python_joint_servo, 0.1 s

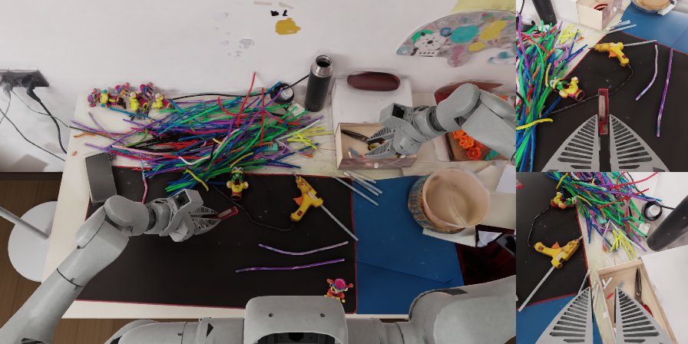R joints 56 -74 -120 -103 42 -28 51, 524 -254 161, 16 41 -90, 96 -27 5, 35. L joints 83 63 -22 -142 -30 56 -46, 341 173 109, 25 -52 -82, -88 -47 3, 14. Camera -15 40 1256, 39 1 -92, 0 -100 -1
right.servo_j([0.978, -1.287, -2.099, -1.800, 0.735, -0.482, 0.884])
right.gripper.move(0.035)
left.servo_j([1.457, 1.103, -0.384, -2.486, -0.523, 0.986, -0.805])
left.gripper.move(0.014)

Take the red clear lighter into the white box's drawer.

right.servo_j([1.020, -1.321, -2.106, -1.982, 0.740, -0.545, 0.879])
right.gripper.move(0.037)
left.servo_j([1.128, 1.218, -0.099, -2.468, -0.596, 0.983, -0.790])
left.gripper.move(0.000)
